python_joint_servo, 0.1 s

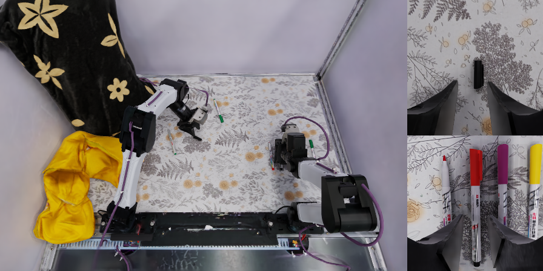R joints 2 75 21 6 2 2, 281 -298 22, 67 0 -74, 0 -100 0, 28. L joints -20 139 117 -76 46 101, 385 61 55, -33 -62 -71, -88 48 -1, 34. Camera -170 11 972, 50 2 -87, 0 -100 -2
right.servo_j([0.036, 1.302, 0.358, 0.096, 0.030, 0.038])
right.gripper.move(0.028)
left.servo_j([-0.346, 2.425, 2.039, -1.321, 0.800, 1.758])
left.gripper.move(0.034)

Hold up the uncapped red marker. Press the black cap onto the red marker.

right.servo_j([0.035, 1.200, 0.432, -0.086, 0.028, 0.037])
left.servo_j([-0.345, 2.431, 1.982, -1.269, 0.809, 1.769])
